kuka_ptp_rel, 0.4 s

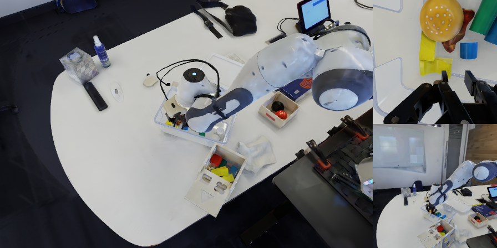R joints 35 65 -2 -80 7 156 -106, 616 420 63, 14 13 -98, -72 -67 -19, 32. Camera 122 690 968, 45 -28 -85, -55 -84 -1

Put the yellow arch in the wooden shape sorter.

PTP_REL {A1 -0.03, A2 1.62, A3 0.06, A4 1.25, A5 -0.02, A6 0.37, A7 0.01}
GRIP(32.1)
